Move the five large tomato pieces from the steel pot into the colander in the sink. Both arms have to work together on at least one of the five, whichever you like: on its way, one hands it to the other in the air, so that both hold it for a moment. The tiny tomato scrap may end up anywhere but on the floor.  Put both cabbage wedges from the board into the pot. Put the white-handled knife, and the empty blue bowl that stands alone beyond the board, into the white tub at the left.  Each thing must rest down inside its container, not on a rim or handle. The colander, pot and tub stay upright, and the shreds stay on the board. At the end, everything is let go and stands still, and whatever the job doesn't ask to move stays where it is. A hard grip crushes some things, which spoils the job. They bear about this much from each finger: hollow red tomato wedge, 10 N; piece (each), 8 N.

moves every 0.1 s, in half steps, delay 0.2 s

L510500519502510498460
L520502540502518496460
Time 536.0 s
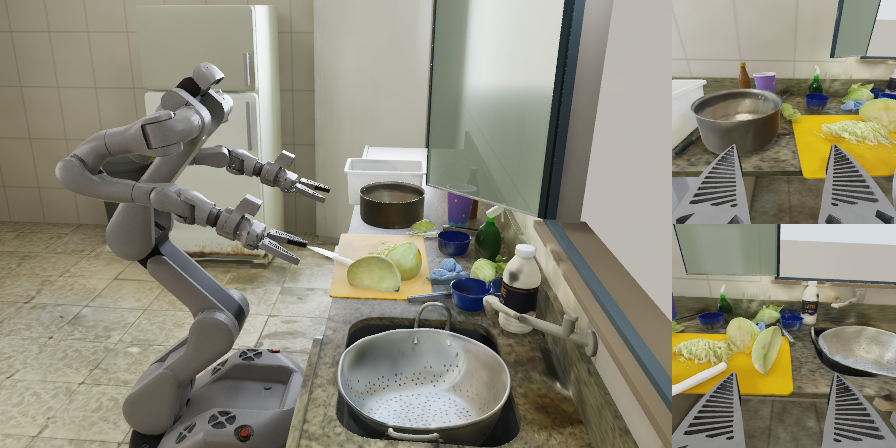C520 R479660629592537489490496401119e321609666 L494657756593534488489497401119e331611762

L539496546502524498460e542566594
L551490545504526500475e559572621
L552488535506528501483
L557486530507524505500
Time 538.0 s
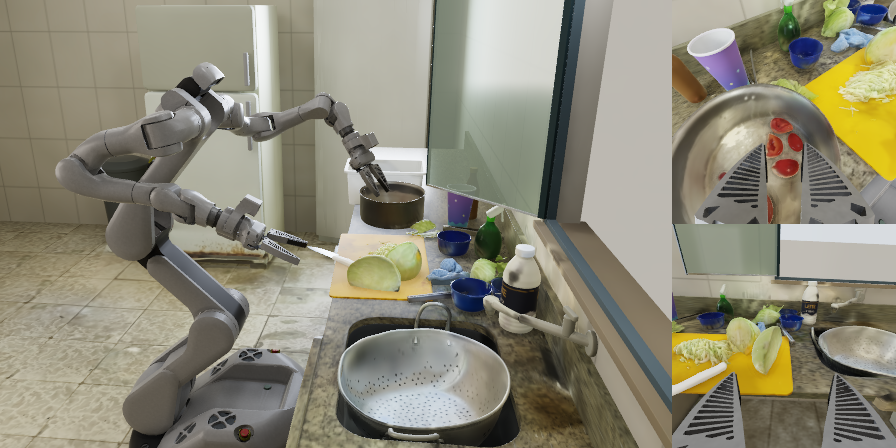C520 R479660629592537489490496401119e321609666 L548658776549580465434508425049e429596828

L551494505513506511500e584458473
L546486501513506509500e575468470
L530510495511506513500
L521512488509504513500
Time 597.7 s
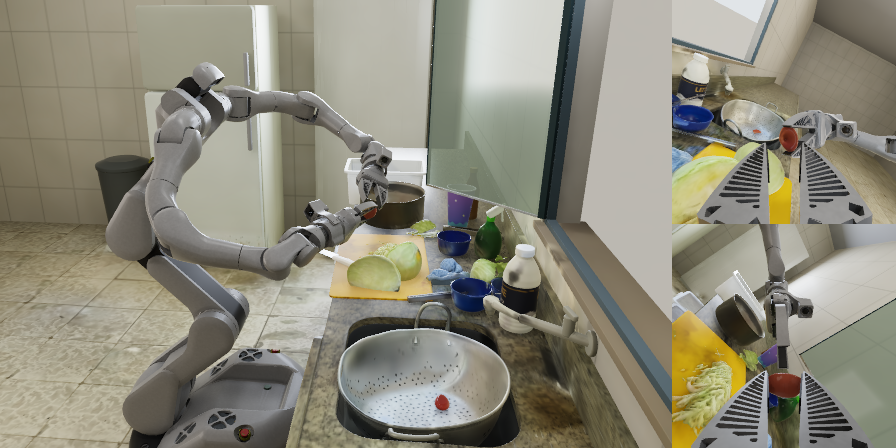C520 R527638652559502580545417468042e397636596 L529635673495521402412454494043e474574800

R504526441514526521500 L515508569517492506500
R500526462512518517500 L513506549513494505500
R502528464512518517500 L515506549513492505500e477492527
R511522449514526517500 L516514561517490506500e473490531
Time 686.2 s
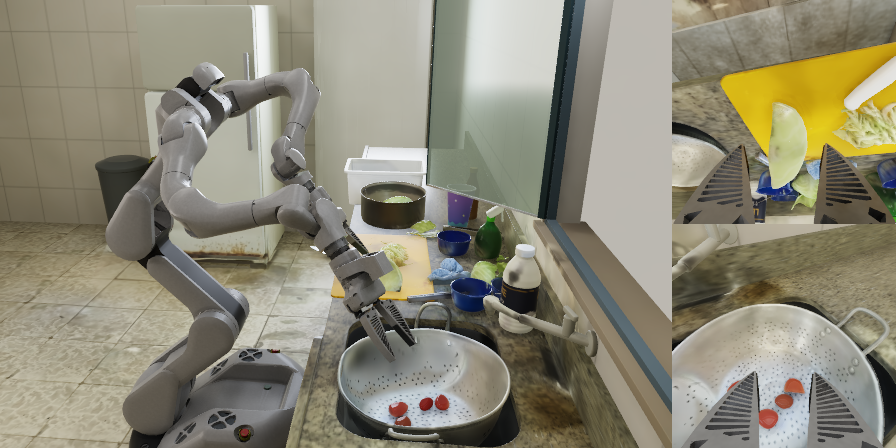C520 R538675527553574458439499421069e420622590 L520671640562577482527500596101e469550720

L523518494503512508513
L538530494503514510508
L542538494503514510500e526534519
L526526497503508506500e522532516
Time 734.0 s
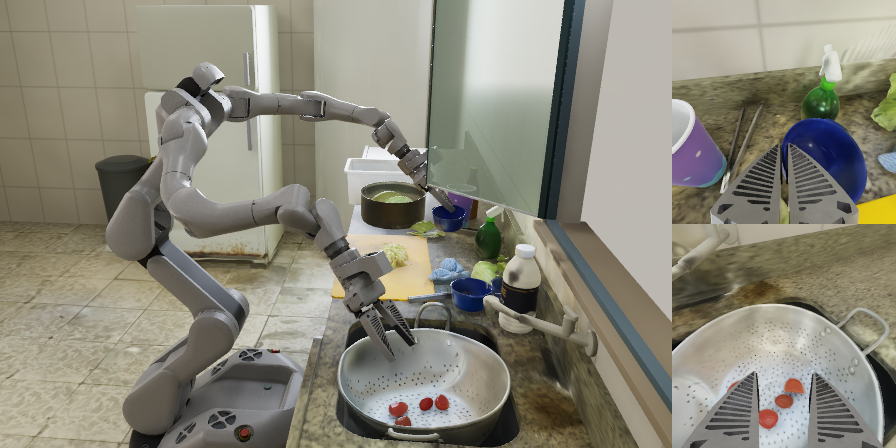C520 R538675527553574458439499421069e420622590 L601656730566572479472497404006e478572793

L485488550
L489478549498500502500
L486472556498500504500
L485468572
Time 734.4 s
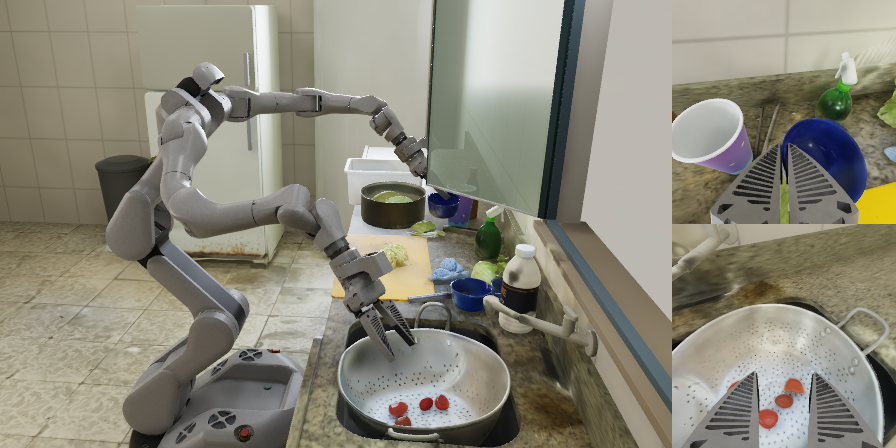C520 R538675527553574458439499421069e420622590 L598653741563574479472496404006e473569801

L489476549
L489478549498500502500
L484476558
L485470574498498502500
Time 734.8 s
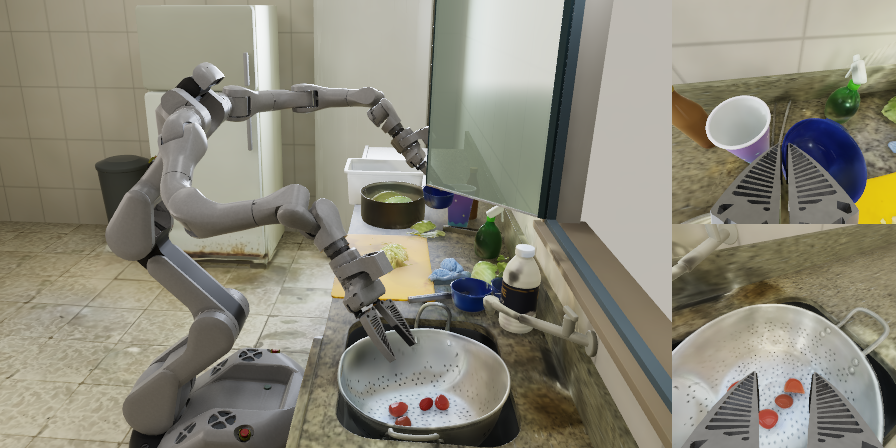C520 R538675527553574458439499421069e420622590 L595648754562576478472495404006e468566807

L489480553
L489482551500496502500e482502518
L484482562e478502522
L477494575500496504500
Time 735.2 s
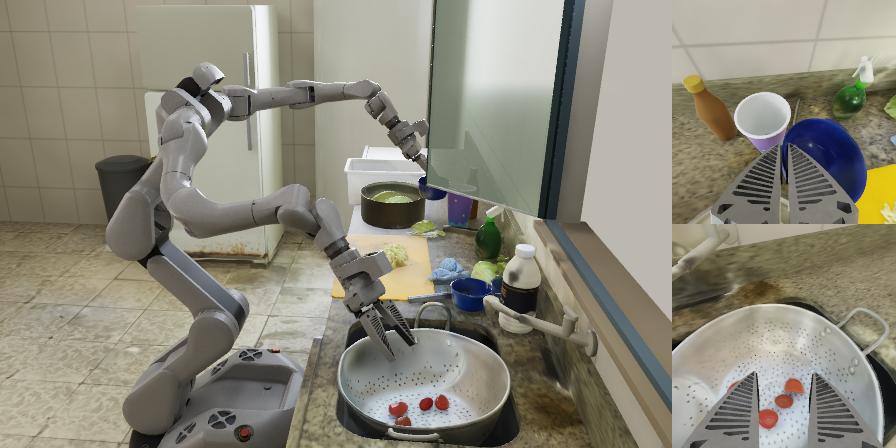C520 R538675527553574458439499421069e420622590 L593642763562575478473495404006e464564811

L483496554
L489488553498496502500
L488486564
L488484580500494502500
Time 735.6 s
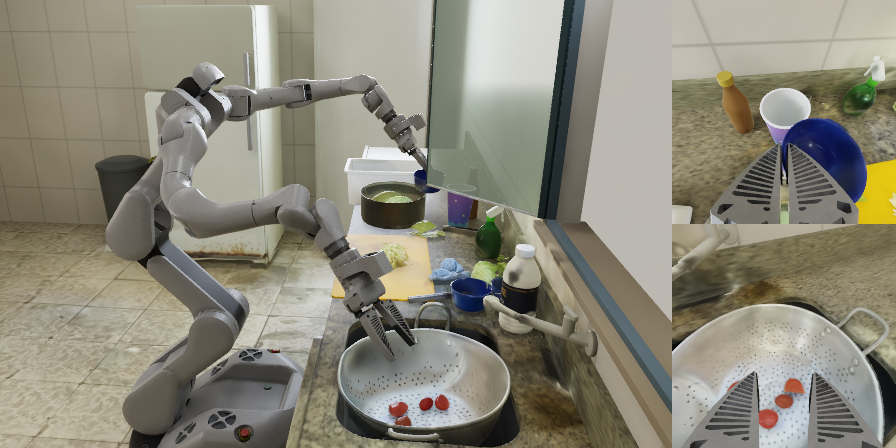C520 R538675527553574458439499421069e420622590 L589641774560577479475494403006e460564815

L492490555
L492492555
L489492565500496502500
L488490580500492502500
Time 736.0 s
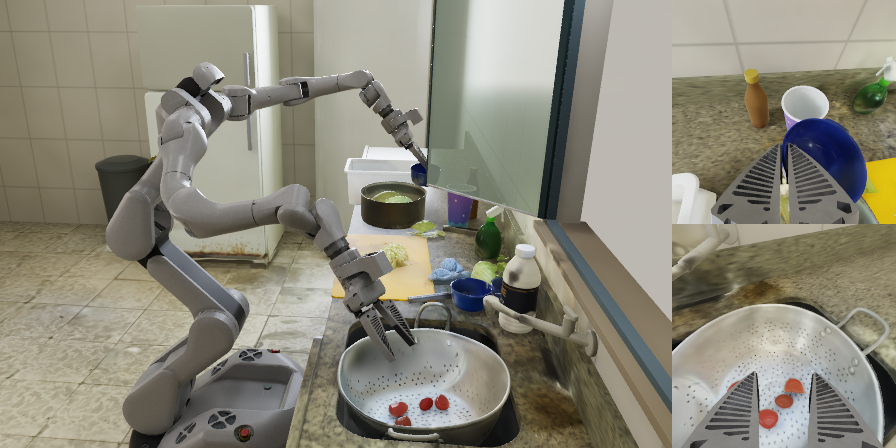C520 R538675527553574458439499421069e420622590 L587639788560578481477494403006e456562817

L492494555
L490494555500494500500
L489494565500494500500
L488494580500492500500
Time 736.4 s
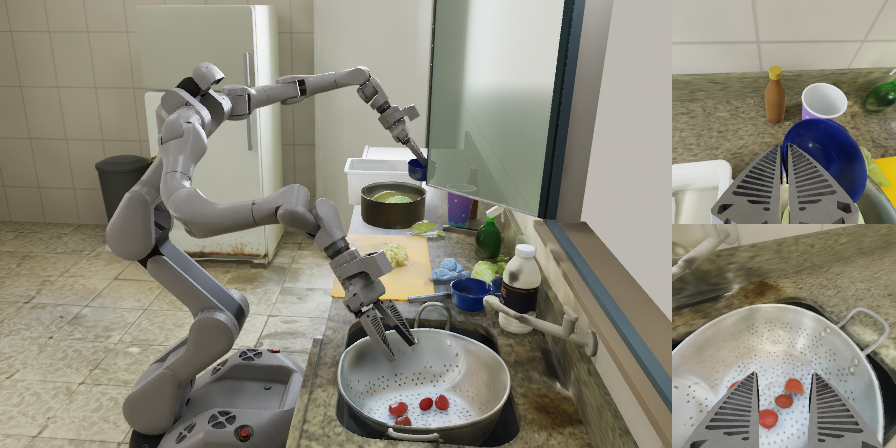C520 R538675527553574458439499421069e420622590 L586637800561578484481495402006e453561819

L490496555
L490494555500494500500
L487494566500494502500
L484494578500492502500
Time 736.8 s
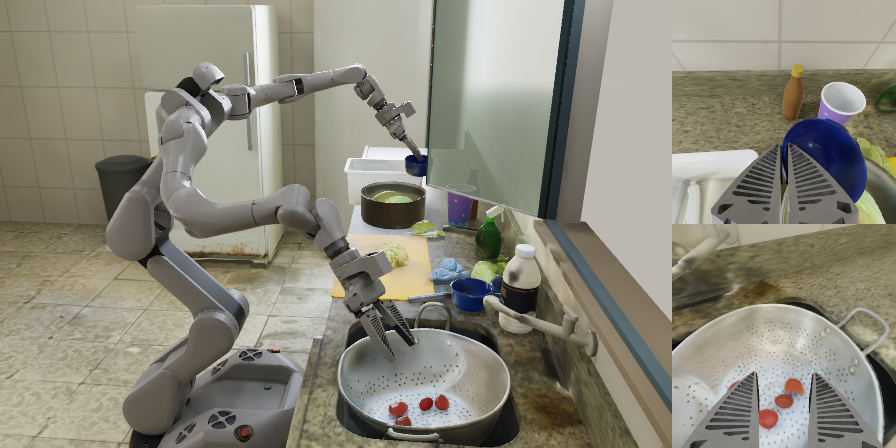C520 R538675527553574458439499421069e420622590 L583636812561578486484495401006e451560821

L489494551
L487496554500494498500
L482498564
L482496578502494498500
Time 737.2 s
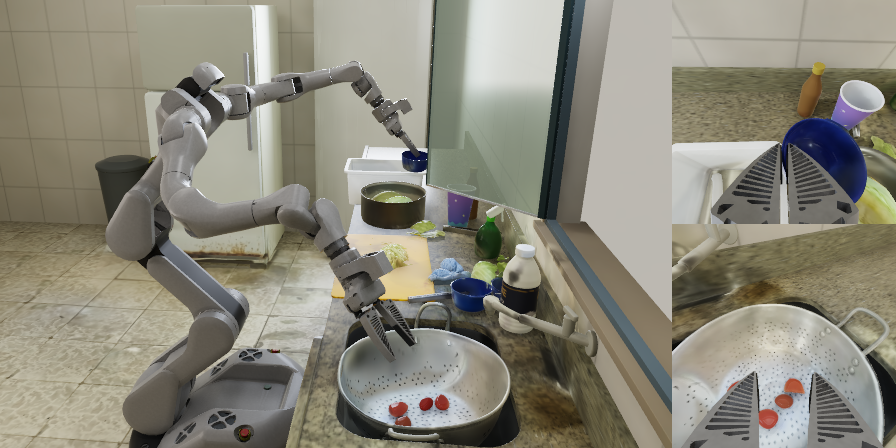C520 R538675527553574458439499421069e420622590 L581635822561578489488495401006e449560822

L489492553500494498500
L489494551500494498500
L482496562500494498500
L479496572500492498500
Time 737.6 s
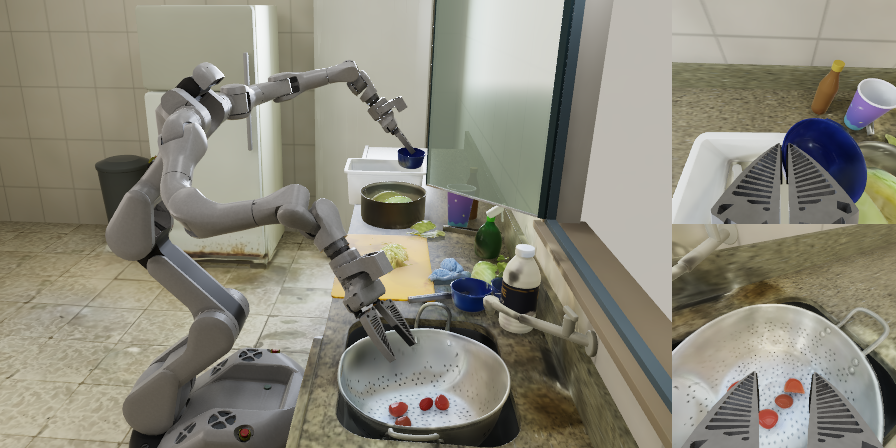C520 R538675527553574458439499421069e420622590 L578635834562578491491496400006e446560823

L485496554
L486498544502496498500
L488498539
L486498538502498496500
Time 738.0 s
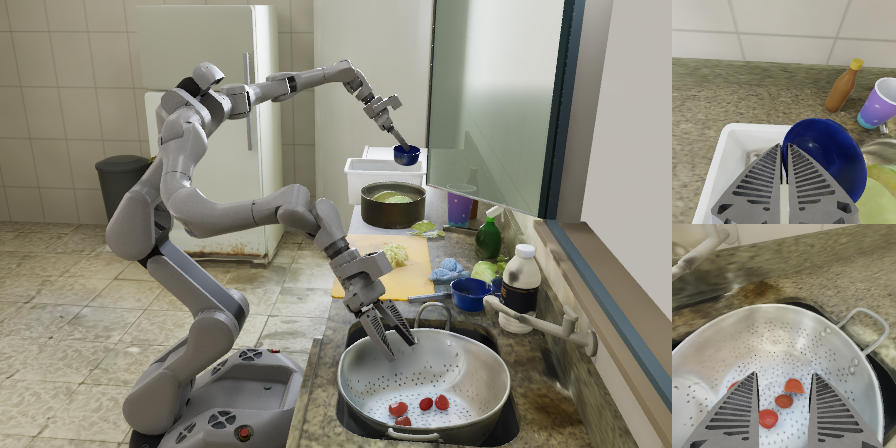C520 R538675527553574458439499421069e420622590 L574634845563577494495496400006e443560824

L491496529e485510508
L490500523500498498500
L488516517
L490510517500496500500
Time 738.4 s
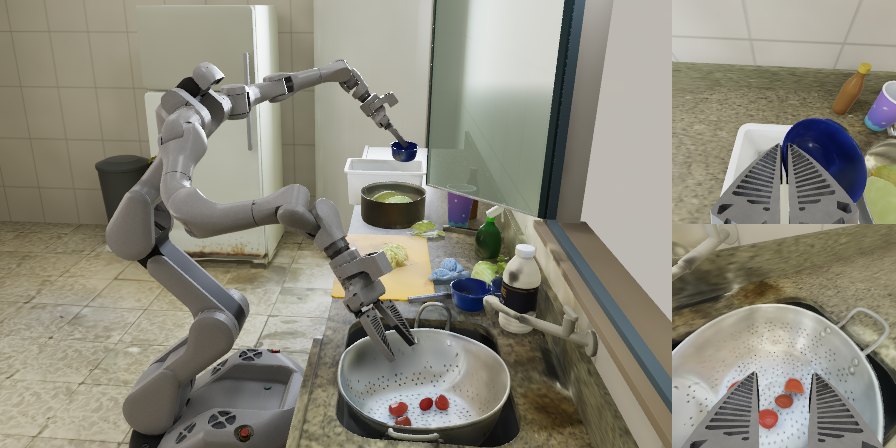C520 R538675527553574458439499421069e420622590 L573633851565576495496497400006e441560826

L493502515
L495500511
L497498508
L497500512
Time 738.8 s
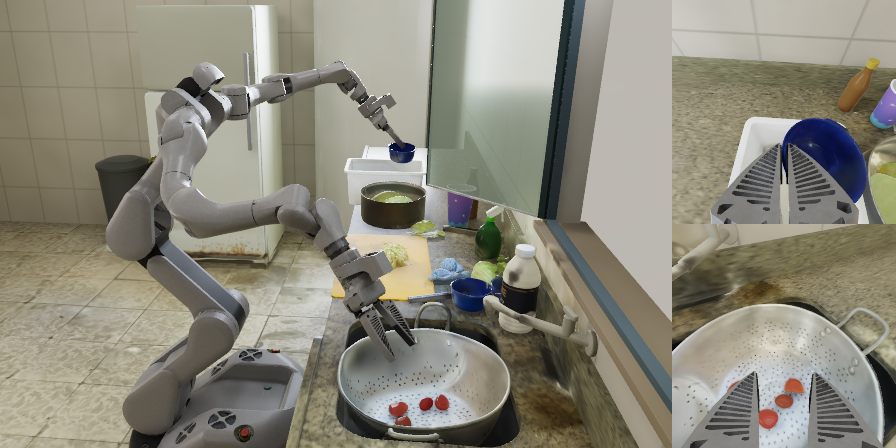C520 R538675527553574458439499421069e420622590 L571634854565576497498497400006e440561826

L499500512
L501500506
hold
hold
